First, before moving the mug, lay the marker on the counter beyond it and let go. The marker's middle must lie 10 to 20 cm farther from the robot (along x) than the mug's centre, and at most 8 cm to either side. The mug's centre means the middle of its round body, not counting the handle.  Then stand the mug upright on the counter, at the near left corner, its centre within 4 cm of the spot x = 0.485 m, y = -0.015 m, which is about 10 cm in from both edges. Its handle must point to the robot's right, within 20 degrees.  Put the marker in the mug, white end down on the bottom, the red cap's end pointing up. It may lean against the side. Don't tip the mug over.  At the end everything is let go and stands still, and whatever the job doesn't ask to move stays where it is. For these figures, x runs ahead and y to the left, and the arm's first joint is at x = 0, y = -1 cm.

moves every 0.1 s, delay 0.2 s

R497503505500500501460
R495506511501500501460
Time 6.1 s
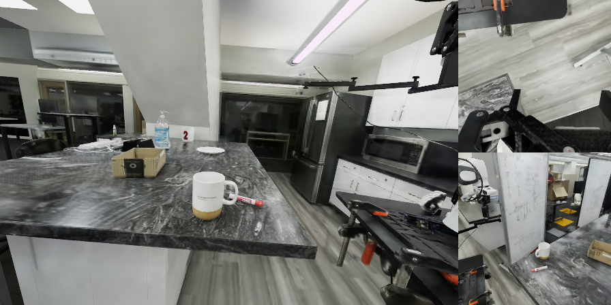C512 R567486291503600497462498408084e681393314

R487516526502500503462
R479524542503500505471
R470534559503499507480
R466541570504499508488
R463545576504498509500
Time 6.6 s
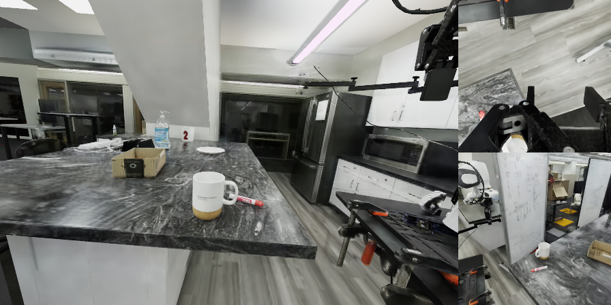C512 R565489295501600498461499408056e680393314

R463547577505498509500
R463547577505498509500
R462547576505498509500
R462547576504498509500
R461548576504498508500
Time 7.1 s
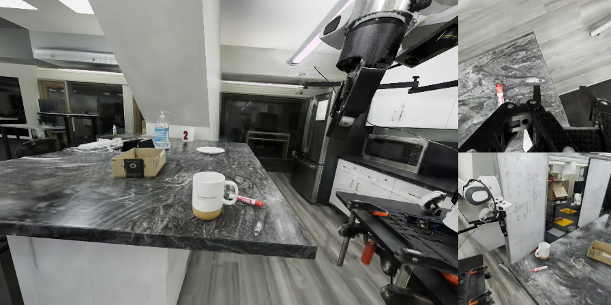C512 R551506325487599504461499408044e665389315

R460549576504498508500
R458549576504498508500
R456548575504498508500
R456548574504498508500
R462547561504498508500
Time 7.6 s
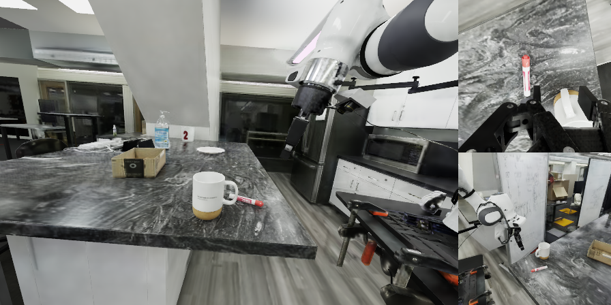C512 R539523352475596510461499408044e640388324

R468547548503499507500
R476540528502499505500
R482531514501500504500
R485517505
R488506503
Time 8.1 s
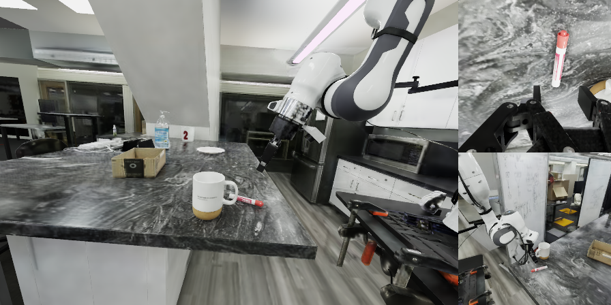C512 R530539372467594513463500407044e617395339

R491499503
R493496504
R494497504
R495497504
R496498503
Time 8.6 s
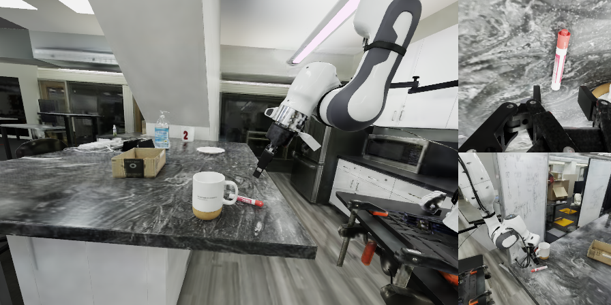C512 R528543372466593513463500407044e612398340

R497499502
hold
hold
hold
hold
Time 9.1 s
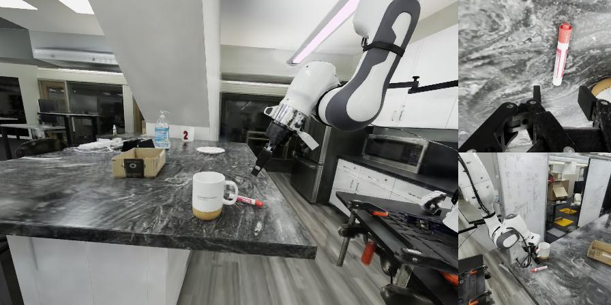C512 R527542373465593514463500407044e612398340

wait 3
R498504498
R496509496
R491523492
R487536489
R488548491
R490556495
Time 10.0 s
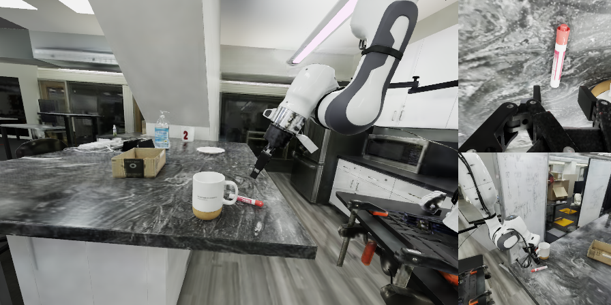C512 R525545371465593514463500407044e608400340

R494551500
R495544503
R496532505
R496522505
R496512504
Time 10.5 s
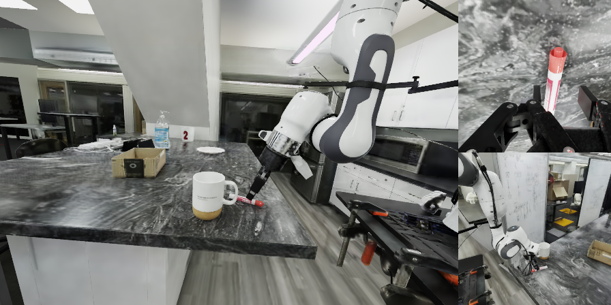C512 R524562368465593513464500407044e594411340

R497505503
R498501502
R499499502
R500499502
hold
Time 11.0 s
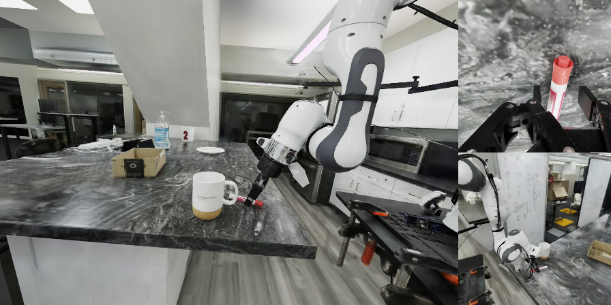C512 R523566369465593513464500407044e590416340

R501499501500501500460
R501500500500500500460
R501500500500500499460
R501500500501500499467
R501500499501500499476
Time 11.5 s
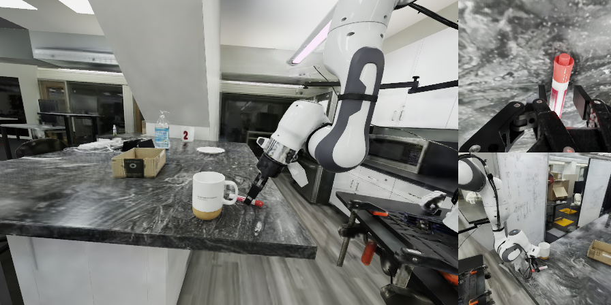C512 R522566369465593514462499408029e590416340

R501500499500499499484
R502501500500499499484
R503501501500499499484
R503501501
R502500501
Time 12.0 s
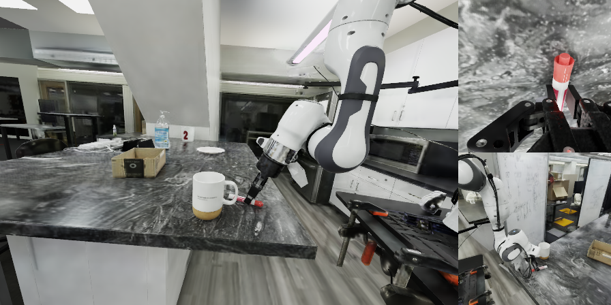C512 R522566369465593514462500408016e589416339

R502500501
R502500501
hold
hold
R501500498
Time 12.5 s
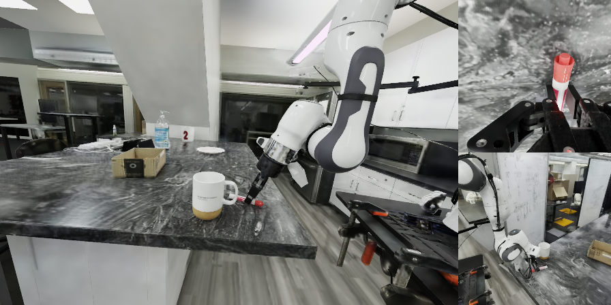C512 R522566369465593514462500407016e590416339

R501500498
R501494498
R501488498
R498473501
R494458503500498500490
R482455513500494501490
R472457521500490501490
R455466533500484501490
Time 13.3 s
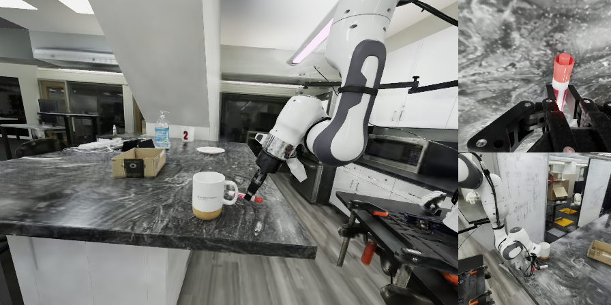C512 R521562370467593514464500407016e593413342

R440475542501480502490
R425482541500476502490
R414488535500474503490
R405495519498473503490
R399499506497472503490
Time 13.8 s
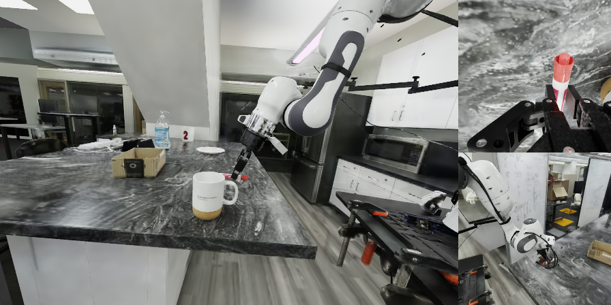C512 R507549382466594507487502401016e604411358

R398502490496472503490
R398502480496473503490
R406505472496476503490
R414507467496478503490
R428522468497483502490
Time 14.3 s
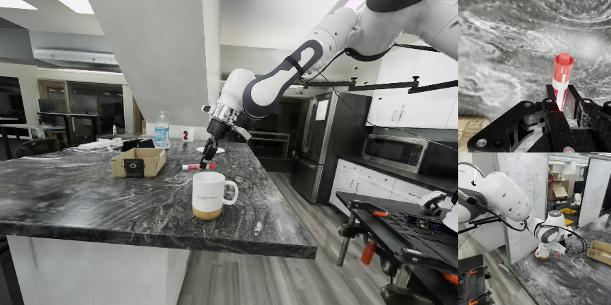C512 R477543383466594494524502403016e600427372

R440536470497487502490
R456549478497492502490
R468556485497495502490
R478550492498498501490
R484540496
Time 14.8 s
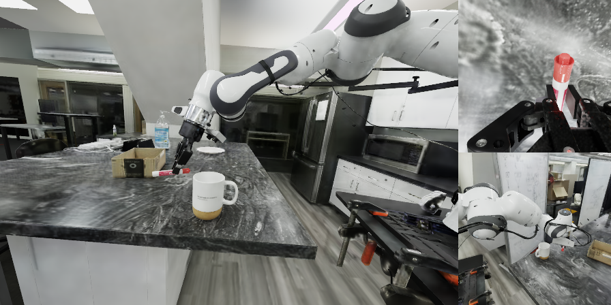C512 R458549373467593485543501410016e588445371

R486525496
R487514495
R488508494
R490507493
R492507493
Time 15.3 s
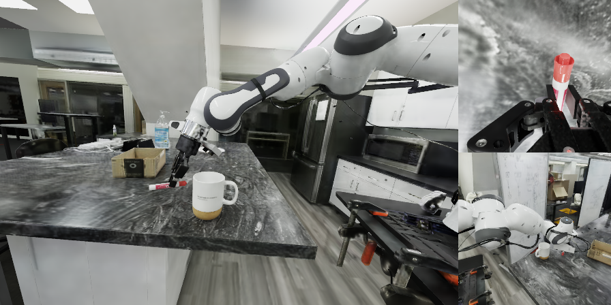C512 R455559373467593483545499411016e585455370

R495507495
R498505498
R500502501
R500500502
R500498502
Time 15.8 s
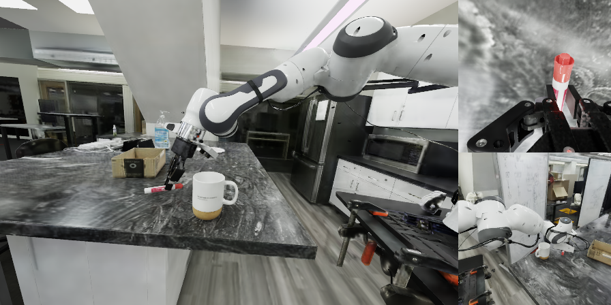C512 R453561371468593484545500411016e583457368

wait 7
R501503499
R501506499
R501511499
R501515499
R500516499
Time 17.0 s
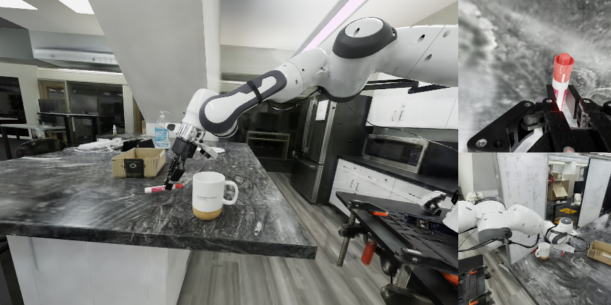C512 R453561372467593484544500410016e583457368

R499515501
R498510501
R497506502
R496503503
R496502503
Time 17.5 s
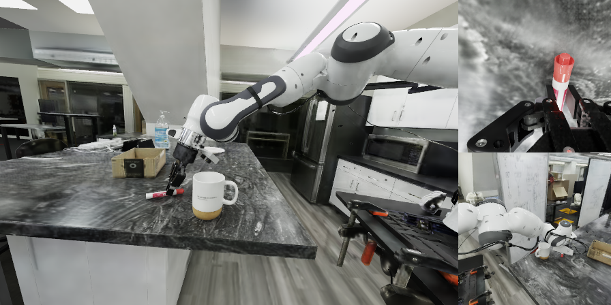C512 R454566371468593483544498410016e583459368

R496502503501500501526
R496502502501500501526
R497502501501500501526
R498502500501499501518
R499501499501499500510
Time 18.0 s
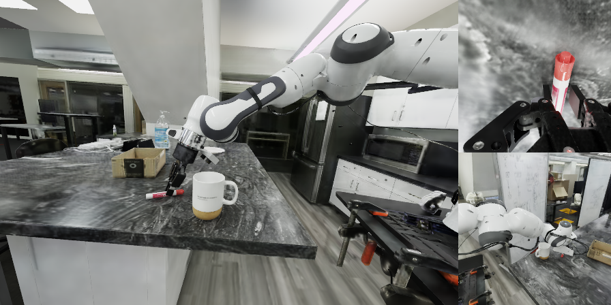C512 R453566372467593483544499410028e582460368

hold
hold
hold
hold
hold
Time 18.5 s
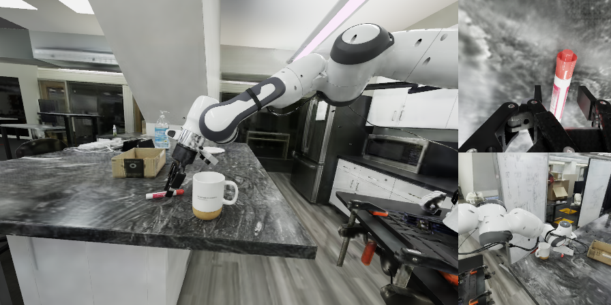C512 R453566371467593484544500410042e582460367

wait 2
R501494500500501499500
R501488500
R502471500500504498500
R503455498501506497500
R512435491502511493500
R523422483502515490500
R541422472503520485500
R557428466503524482500
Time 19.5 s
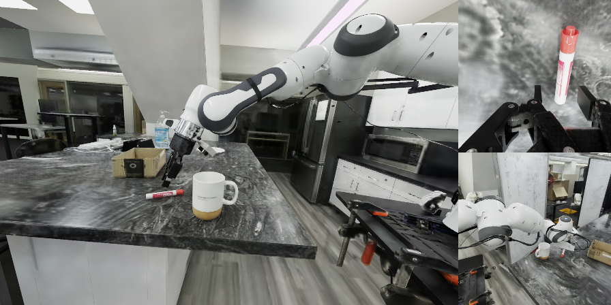C512 R450558372465592486541502409042e582456366

R572443460503528480500
R581454457503530479500
R586464457503531479500
R586468458502531480500
R580475463502528482500
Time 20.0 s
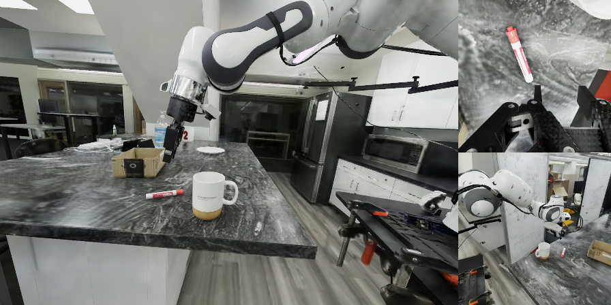C512 R461531357479598495512498401042e587428356

R573481468501525484500
R560499478501520488500
R549515486501515490500
R537522494501511493500
R528523497501507495500
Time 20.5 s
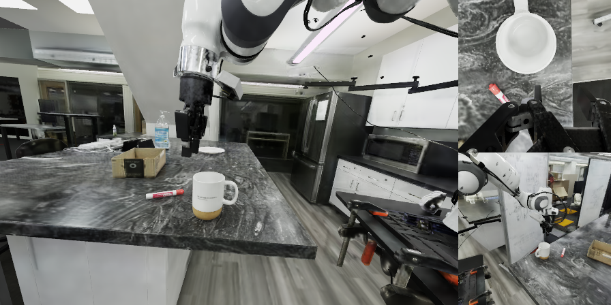C512 R480524342495600499484498401042e594413346

R519514499500505497500
R513507499500504499500
R510504498500503499500
R509503497500503499500
R509503497500503499500
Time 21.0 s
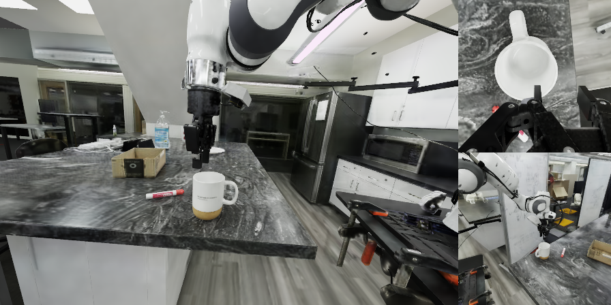C512 R486529342500600500479500402042e595412345

R509503497500503499500
R508502498
R506500499
R504498500
R503497500
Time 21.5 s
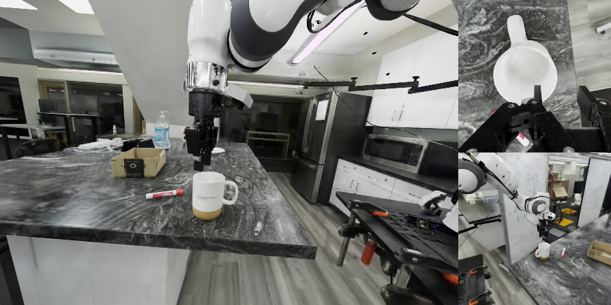C512 R487531341501600500477500403042e595412345

R502496501
R501497501
hold
hold
hold
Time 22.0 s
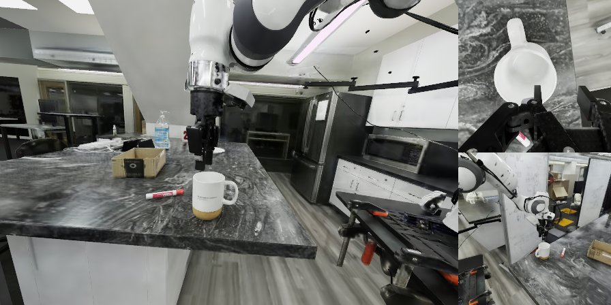C512 R488530341501600500476500403042e595411345

hold
R500507499
R500513498
R499527498
R498539498
R496543498
R495542498
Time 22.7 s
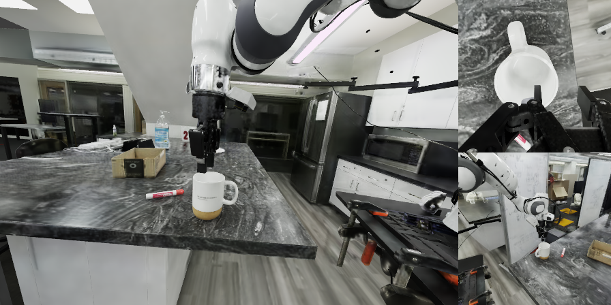C512 R489533341501600500476500403042e595412345

R493534499
R493527500
R492517500
R492511500
R492507500
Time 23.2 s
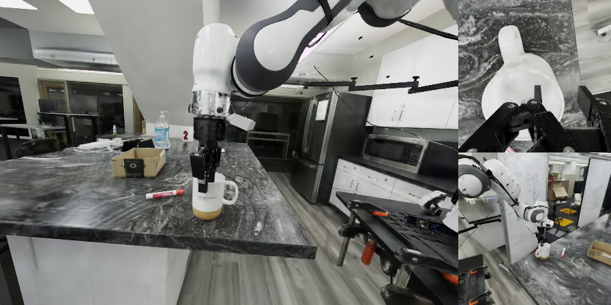C512 R490544341501600498476499403042e591416346

R492506501
R492506501
R492506501
R492506500501500501460
R493505500501500501460
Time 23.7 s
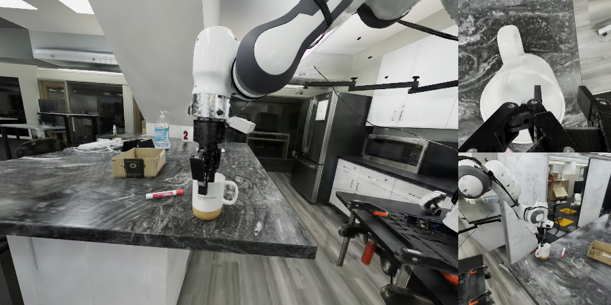C512 R490545341501600499476499403042e591417346

R495504501500500500461
R497502501500500500470
R499500501500500500478
R500498501500500500487
R502498499500500500494
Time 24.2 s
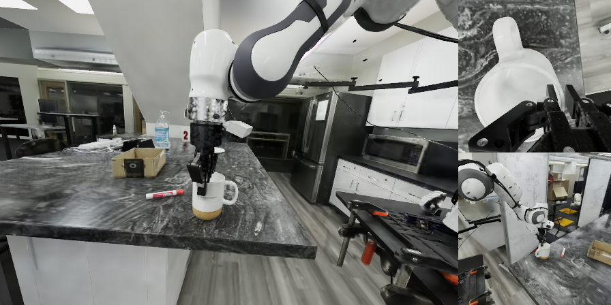C512 R488547341500600500476500403014e589419346

R502498499500500499494
R502498499500500499494
R502498499
R502498499
R502498499
R502498499
R502498499
R502498500
R502498500
R501498500
R501498501
hold
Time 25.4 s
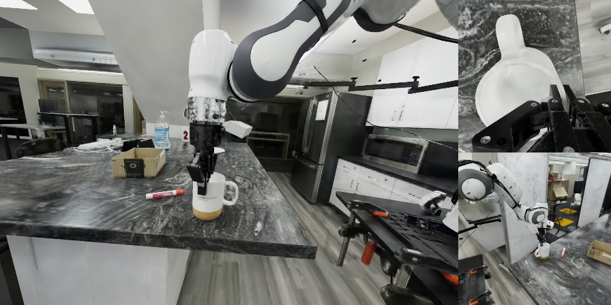C512 R488547340500600500476500403006e589419346

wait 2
R500492500
R500485500
R508473501500494501494
R516462502500488501494
R534466504500476501494
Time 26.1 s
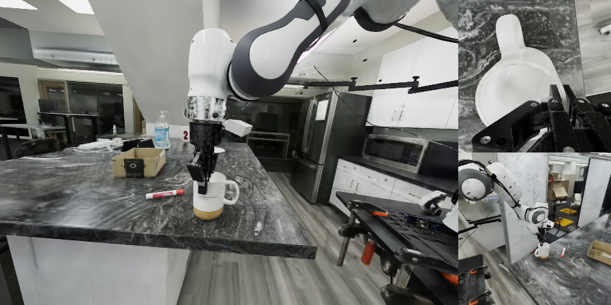C512 R488546341501600500476500403006e590418346

R551474506500466500494
R565486508500459500494
R571494508500456501494
R570497508499455502494
R569498507499454503494
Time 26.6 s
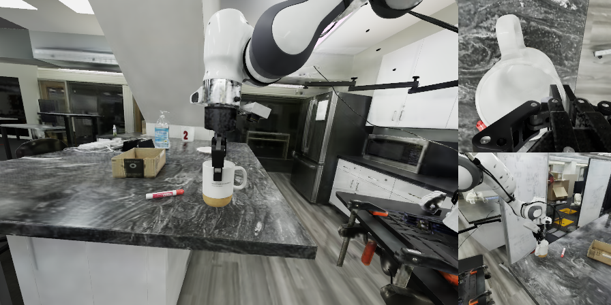C512 R499537342503600500508500400006e599409347

R567496506499454504494
R566495506500454505494
R564494507501454505494
R563494508501454505494
R556496508502460505494
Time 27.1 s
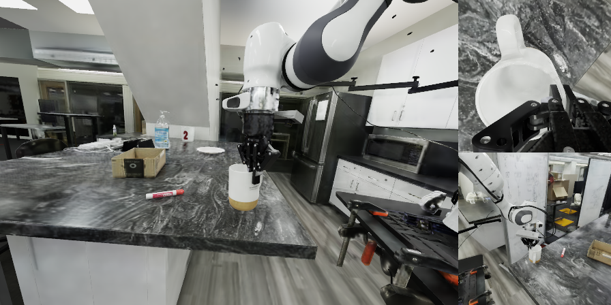C512 R523539345505600498560495420006e612400347

R548499508502465506494
R531503507503475506494
R517507506503484506494
R505504505503491506494
R498501505502494506494
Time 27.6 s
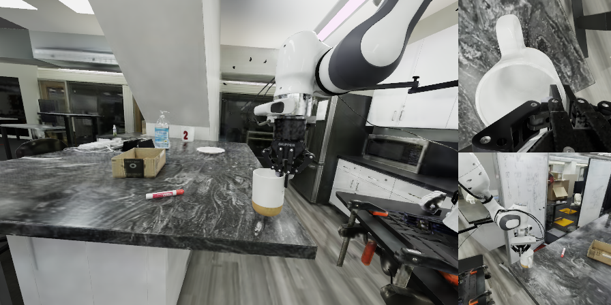C512 R542541346505600498587494451006e622394341

R495498505502495506494
R494497506502495505494
R494497506502496505494
R494497506502496505494
R495497505502497505494
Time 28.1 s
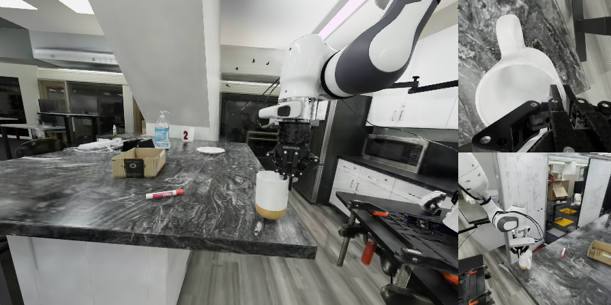C512 R544542346504600498589495455006e623393341

R498498504502498503494
R500498502
hold
hold
hold
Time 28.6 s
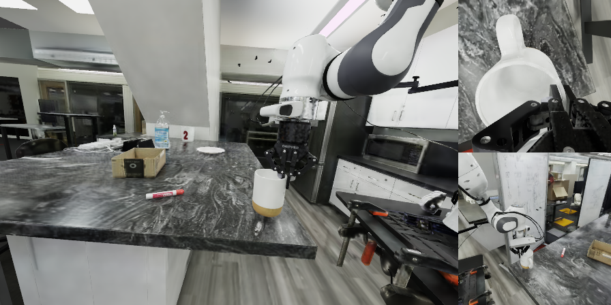C512 R543542347501600500590499457006e623393340

hold
R499500498
R499500498
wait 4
R499503499
R499506499
R499510499
R499515499
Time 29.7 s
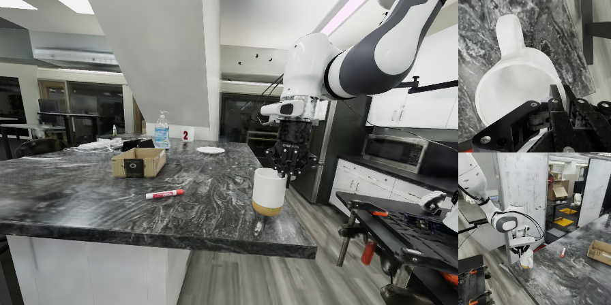C512 R543541347500600501591500458006e623393340

R499517498
R498518497
R498514497497501500494
R497511497
R496508497
